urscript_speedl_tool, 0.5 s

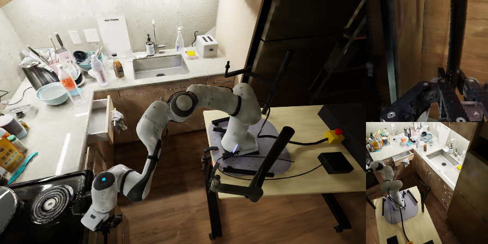R -345 921 214, -20 95 -23, 92 27 30, 19. Camera 881, 0 72 70, 100 0 0

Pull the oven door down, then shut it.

speedl(in_tool([-0.004, 0.016, -0.005, -0.02, -0.02, 0.00]), a=5)
rq_move(117)
